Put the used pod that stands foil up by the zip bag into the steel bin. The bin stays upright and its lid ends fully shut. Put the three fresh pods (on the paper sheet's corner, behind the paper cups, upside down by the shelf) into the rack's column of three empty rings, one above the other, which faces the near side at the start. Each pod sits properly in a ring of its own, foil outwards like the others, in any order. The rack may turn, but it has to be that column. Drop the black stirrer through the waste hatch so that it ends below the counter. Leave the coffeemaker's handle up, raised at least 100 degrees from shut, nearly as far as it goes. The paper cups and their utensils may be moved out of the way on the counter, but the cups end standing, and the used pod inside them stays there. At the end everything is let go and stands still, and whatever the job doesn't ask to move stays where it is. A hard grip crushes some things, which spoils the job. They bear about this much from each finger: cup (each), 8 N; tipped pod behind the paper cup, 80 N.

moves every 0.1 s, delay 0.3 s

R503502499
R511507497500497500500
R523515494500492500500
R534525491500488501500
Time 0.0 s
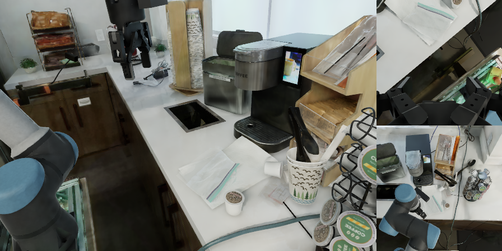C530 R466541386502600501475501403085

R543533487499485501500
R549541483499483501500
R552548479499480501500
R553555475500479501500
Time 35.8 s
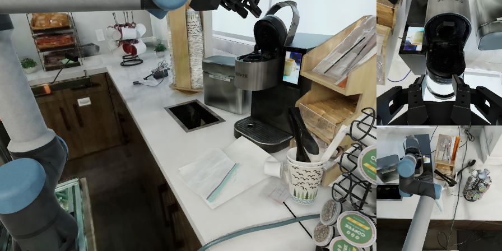C530 R543519434567562542443506582042

R525546460486485505500
R524548457487484505500
R522548454488483505500
R519547453490483505500
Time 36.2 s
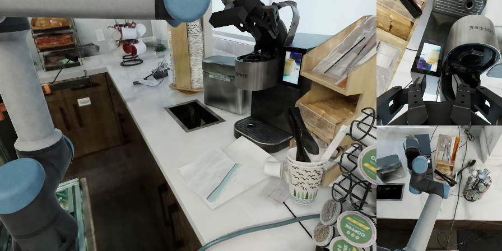C530 R551533422558572539432516571042

R516545453491482505500
R514544454493482505500
R512541455495482504500
R509538457497484503500
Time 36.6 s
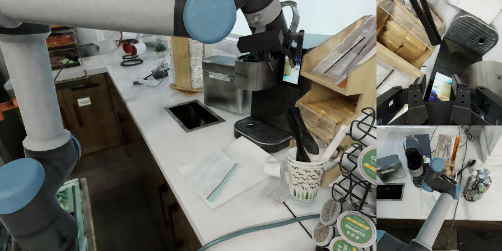C530 R559550406544581539417521552042

R506534460499485502500
R504530464500487502500
R503525469501488502500
R502520475501491501500
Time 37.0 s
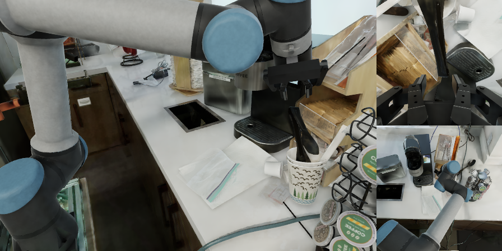C530 R563565390532585542407519531042

R502515482501493500500
R501509489500496500500
R501505495
R500502498
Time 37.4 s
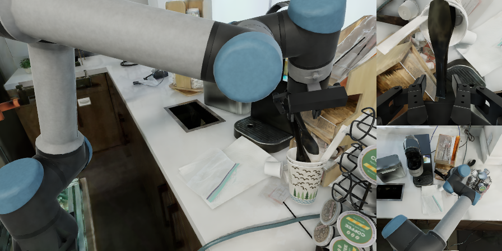C530 R564573379524585546403517518042

R501502499
hold
hold
hold
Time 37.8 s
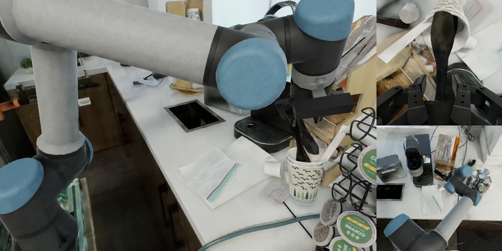C530 R564575377523585547403517515042

hold
R501506501
R501512502
R501515503
R501515504
R501516505
R501516505
R500510504500500500460
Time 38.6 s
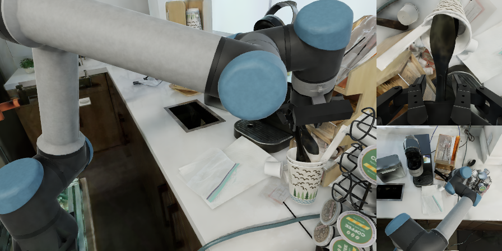C530 R564578377523585547403517516042

R499505503500500500460
R499502502500500501460
R499501502500500501475
R499501502500500500484
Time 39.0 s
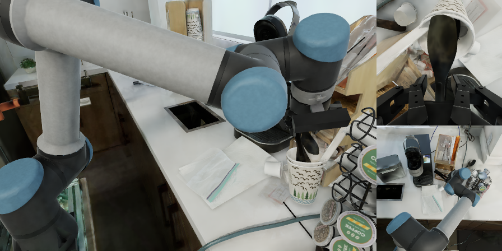C530 R565583379523585547403518516033

R499501502500500500484
R499500501500500500484
hold
R498494501
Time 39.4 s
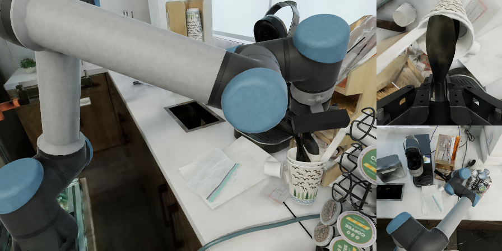C530 R565583379523585547403517516017

R496488500
R495484500
R495483500
R495482499
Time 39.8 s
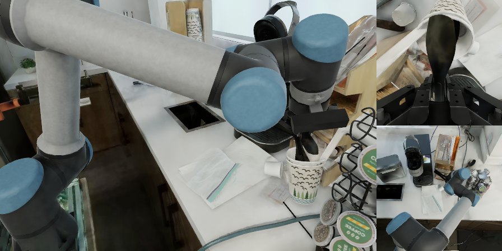C530 R564582379523585547403517516017

R495481499
R495481498
R496482498
R498487498
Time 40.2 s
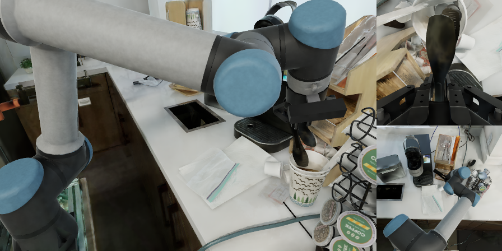C530 R562577379522585547403517516017

R500493498
R501497498
R500497498
R500497498
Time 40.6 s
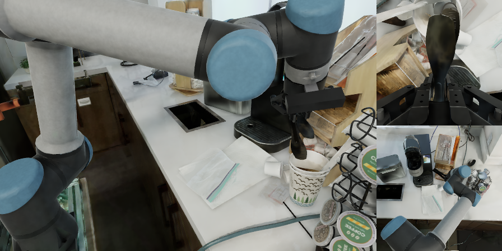C530 R561573379522585547403517516017

R501497498
hold
hold
hold
hold
